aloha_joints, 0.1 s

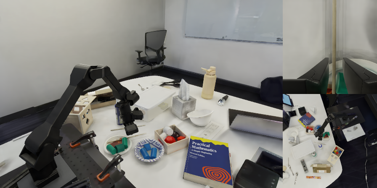R joints 13 143 87 -29 5 41, 434 86 56, 12 -7 -99, -48 -88 0, 15. Camera -28 -481 644, 63 64 -44, 70 -71 -3
[0.231, 2.492, 1.524, -0.504, 0.095, 0.722, 0.17]

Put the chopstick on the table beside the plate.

[0.225, 2.568, 1.551, -0.449, 0.092, 0.708, 0.18]
